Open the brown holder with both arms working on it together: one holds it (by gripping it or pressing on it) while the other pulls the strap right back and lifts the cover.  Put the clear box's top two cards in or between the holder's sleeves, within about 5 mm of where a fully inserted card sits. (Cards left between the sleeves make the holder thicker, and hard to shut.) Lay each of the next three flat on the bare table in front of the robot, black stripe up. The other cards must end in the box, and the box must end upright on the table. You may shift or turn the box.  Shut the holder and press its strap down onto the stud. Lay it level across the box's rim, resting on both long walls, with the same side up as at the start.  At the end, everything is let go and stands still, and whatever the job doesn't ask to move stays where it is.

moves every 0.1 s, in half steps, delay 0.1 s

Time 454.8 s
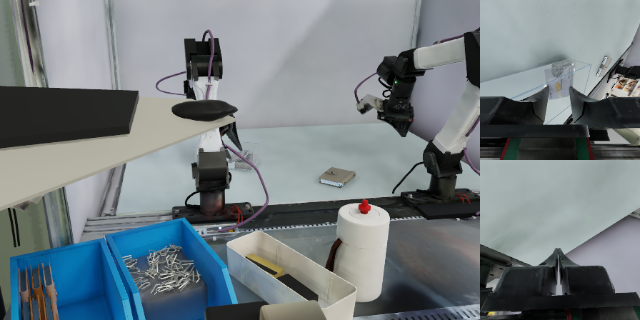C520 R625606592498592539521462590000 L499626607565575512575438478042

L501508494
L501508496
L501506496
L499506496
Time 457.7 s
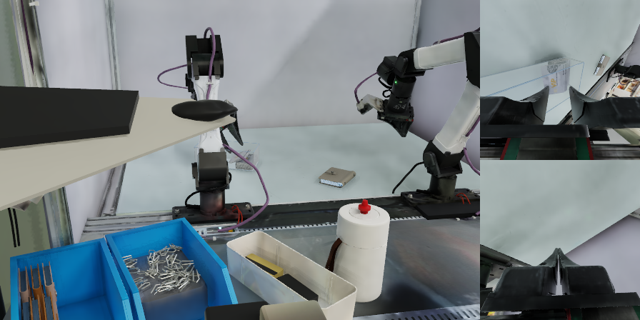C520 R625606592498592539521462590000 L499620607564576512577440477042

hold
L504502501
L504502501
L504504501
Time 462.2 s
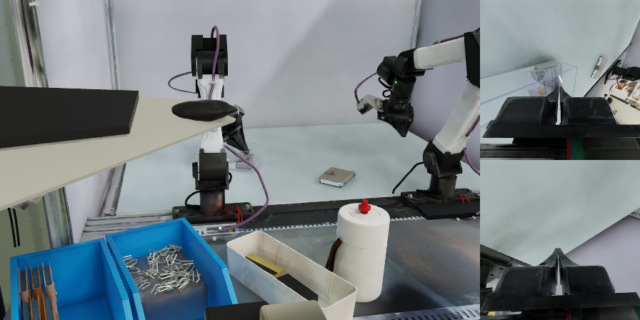C520 R625606592498592539521462590000 L508624603565575512575438478000

L498520502
L498524502
L498524502
L498524502
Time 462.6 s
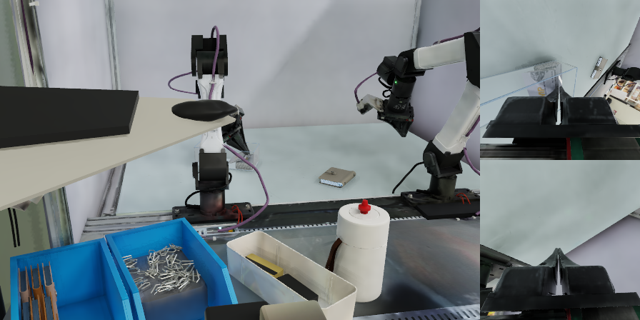C520 R625606592498592539521462590000 L509624603566575512575437479000

L498524502
L498524502
L496522503
L496522503
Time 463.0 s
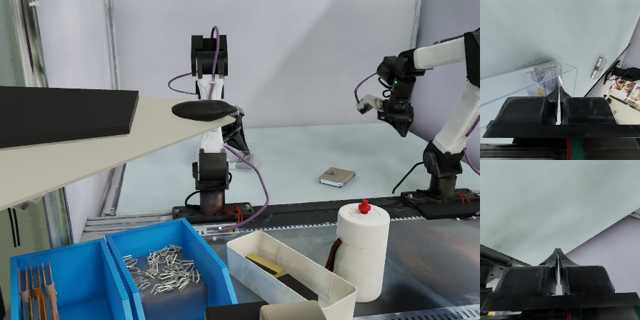C520 R625606592498592539521462590000 L509625603566574513575437479000

L496522503
L496522503
L496520503
L496520503
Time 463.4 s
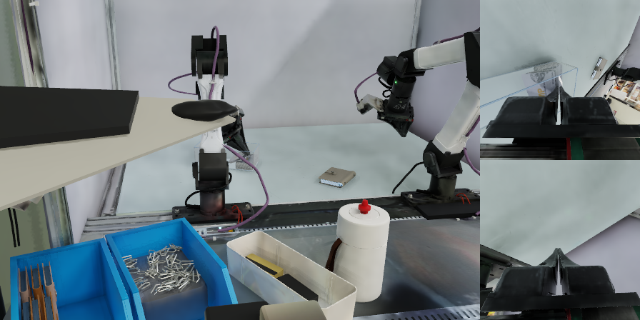C520 R625606592498592539521462590000 L509625603566574513575437479000

L496518503
L498514500
L499498496
L499498496
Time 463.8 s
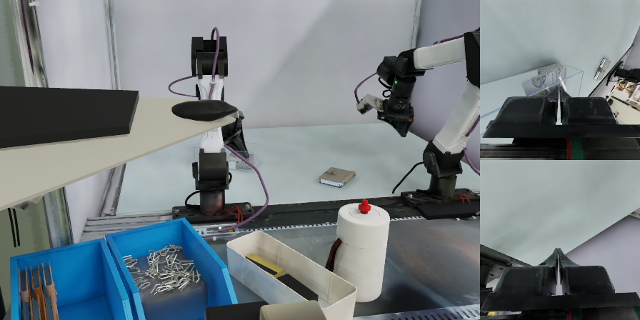C520 R625606592498592539521462590000 L509627604565575513576438478000

L499498496
L499498496
L499498496
L499498496
L499498496
L499498496
L499498496
hold
L499502496
L500504498
L500504498
L500504498
L499504496
L499504496
L503504495
L507504495496502501500
L511504494
L513504492
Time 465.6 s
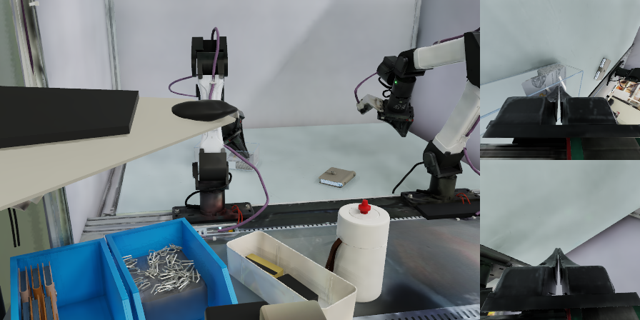C520 R625606592498592539521462590000 L509627604565575513575438477000

L515504494498504500500
L514502496
L514502496500502498500
L518502495498504498500
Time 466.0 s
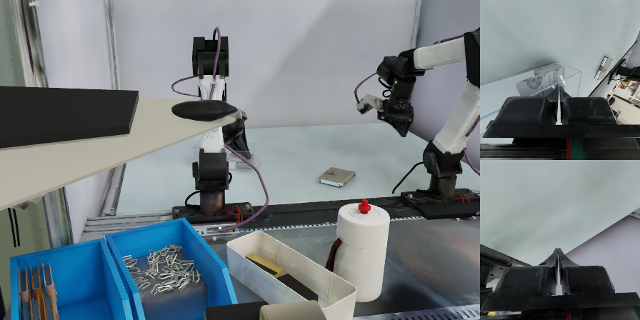C520 R625606592498592539521462590000 L510628603564576511576439476000

L516502496
L514502496
L508502499
L506502501
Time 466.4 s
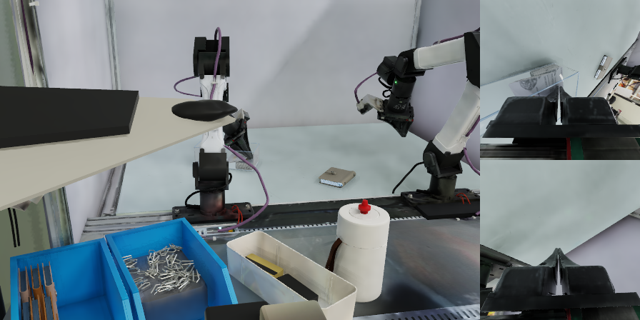C520 R625606592498592539521462590000 L512628603564576510575439475000

L504502501
L504502501
L504502501
L504502501
L504502501
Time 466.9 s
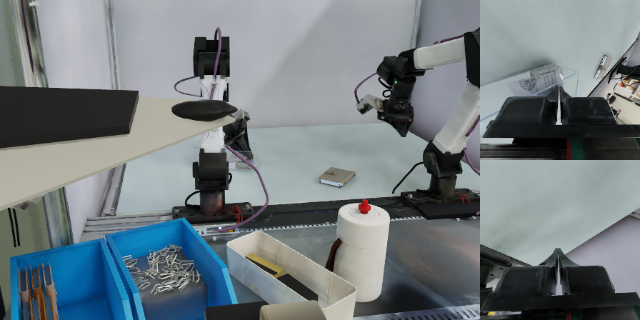C520 R625606592498592539521462590000 L512628603564576509575439475000

L504502501
L504502501
L504502501
hold
L504494499502494498500
L506486499502490498500
L506478499502490498500
L504472499502492498500
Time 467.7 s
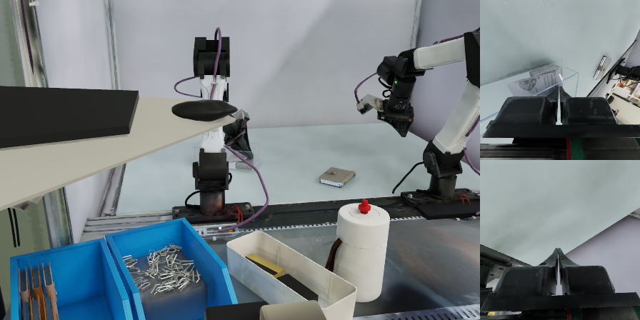C520 R625606592498592539521462590000 L512628603565576509575438477000

L502468500504494499500
L496464501504496499500
L494464503506496499500
L494464503506496499500
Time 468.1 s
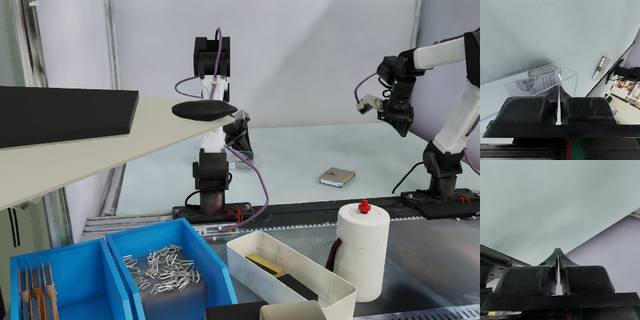C520 R625606592498592539521462590000 L513628602565576509576438479000

L494464503506496499500
L494464503506496499500
L494464503506496499500
L495464505506496499500
L497468507508496497500
L499478506506496497500
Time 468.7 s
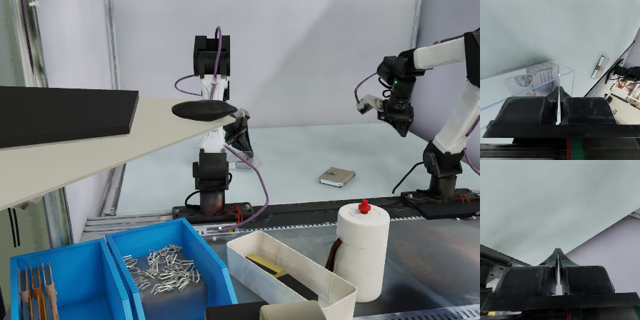C520 R625606592498592539521462590000 L512625602564576510576439478000

L501492504
hold
L500506502
L500506502
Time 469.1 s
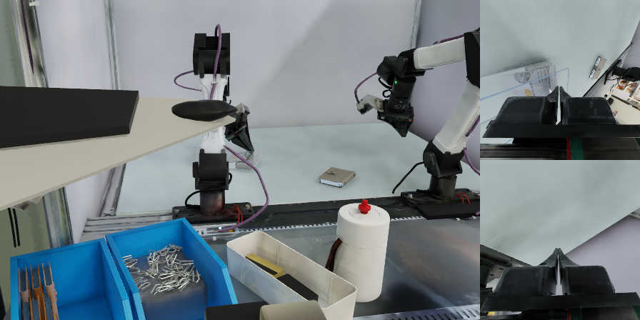C520 R625606592498592539521462590000 L512623602564576512576439478000

L500506502
L500506502
L502506502
L502506500
L504506499
L504504497
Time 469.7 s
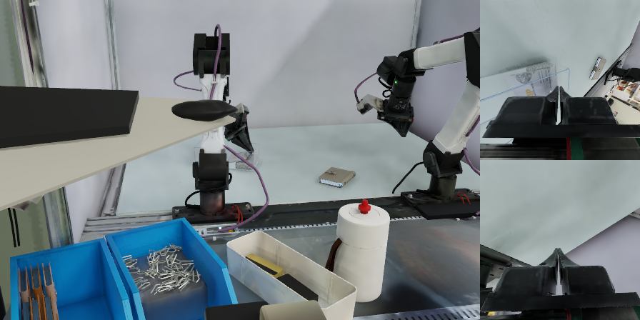C520 R625606592498592539521462590000 L512623603564576513576439478000

hold
L488502502
L477502505
L467502509
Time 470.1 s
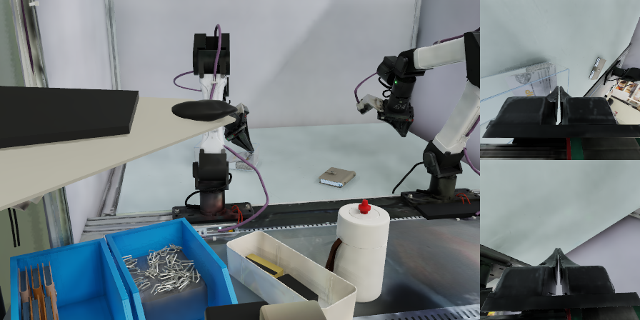C520 R625606592498592539521462590000 L512623603565575513576438478000

L471500508
L477494509
L483490509502506502500
L483490507502506500500
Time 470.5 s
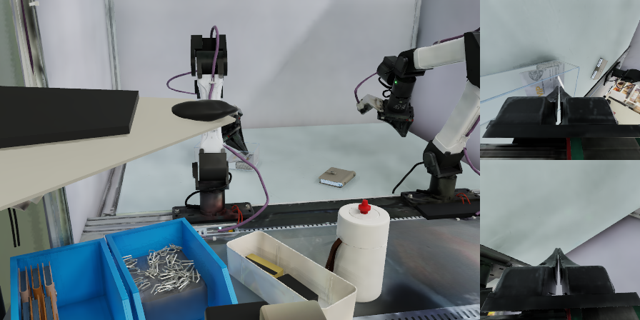C520 R625606592498592539521462590000 L507624604565575513576438481000

L481494507500506500500
L484494504500506500500
L489498506500506502500
L494500503500506502500
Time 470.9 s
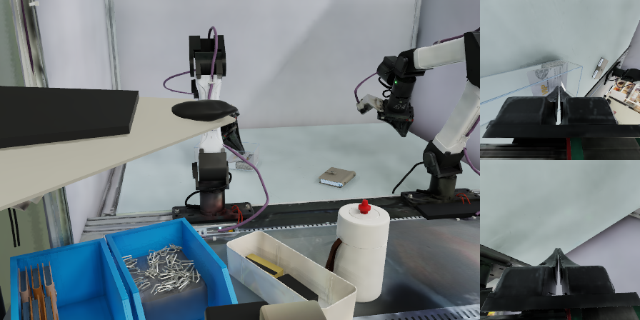C520 R625606592498592539521462590000 L505624604565575513576438481000

L496498503502506502500
L497498505
L497494505
L497494505
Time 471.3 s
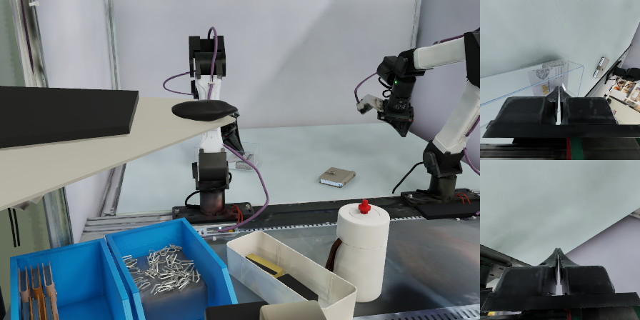C520 R625606592498592539521462590000 L505625604565575512576438480000

L497494505
L497494505
L499494504
hold
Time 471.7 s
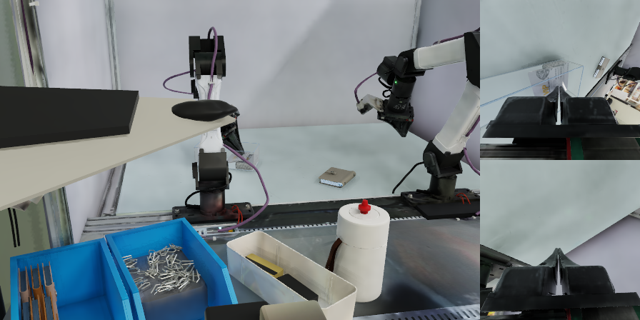C520 R625606592498592539521462590000 L505624605565575513576438478000

hold
hold
hold
hold
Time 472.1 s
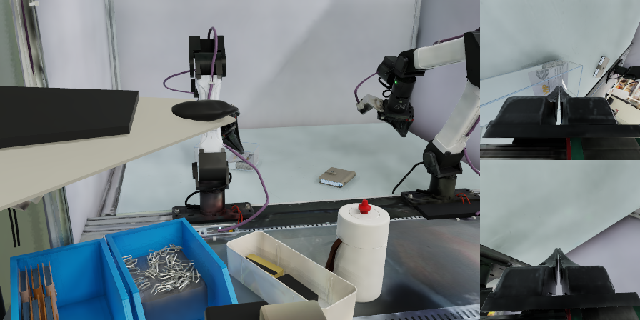C520 R625606592498592539521462590000 L505624605565575512575438478000

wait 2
L498508500
L496514501
L494522501
L494528501
L494522503
L494518503
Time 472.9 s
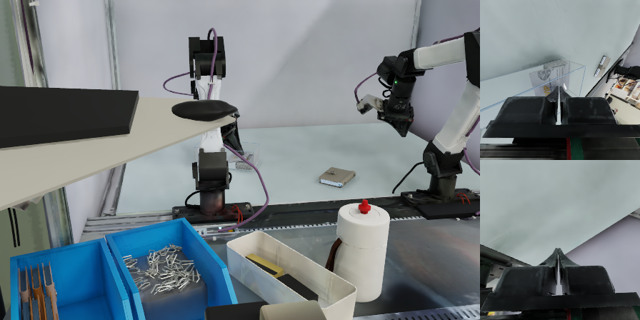C520 R625606592498592539521462590000 L504626605565575511575438479000

L496514501
L496514501
L500514500
L506514499502502500500
L510514497502504500500
L515514494
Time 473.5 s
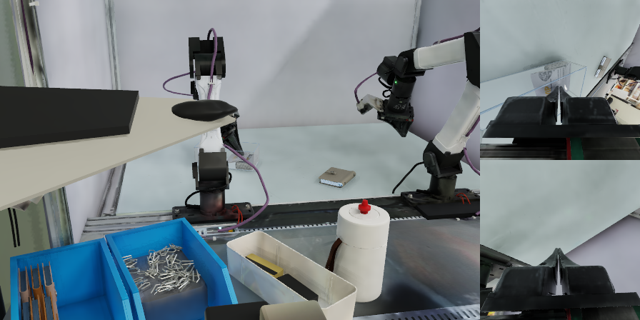C520 R625606592498592539521462590000 L504626605565575511575438478000

L517514493500506500500
L519514491500506500500
L523514491500508500500
L527514490500508500500
L529514488500510500500
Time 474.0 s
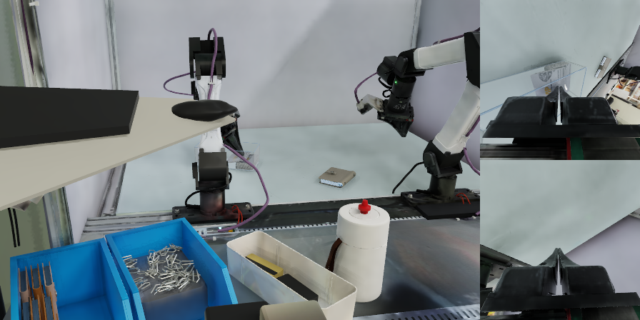C520 R625606592498592539521462590000 L505626605565575511575438477000

L529514488498510500500
L524514486498508500500
L519514489498506500500
L515514490
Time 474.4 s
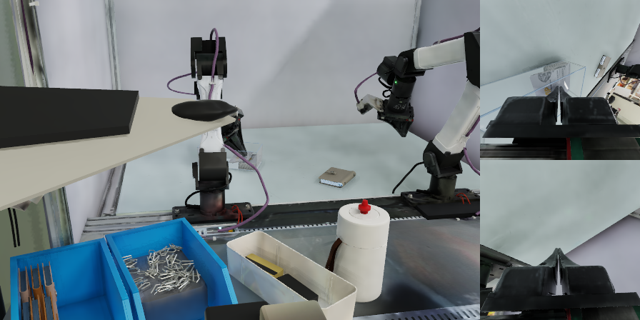C520 R625606592498592539521462590000 L507626605566575510574438475000

L513514490
L513514490
L513514490
L511514490
L507514491
L501510494
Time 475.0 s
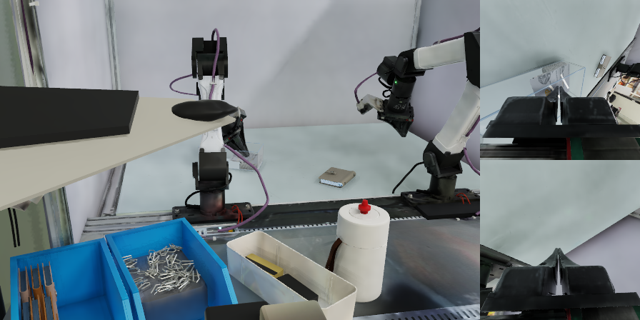C520 R625606592498592539521462590000 L509626604566574509573438473000

L495510495
L493508495
L493508495
L493508495
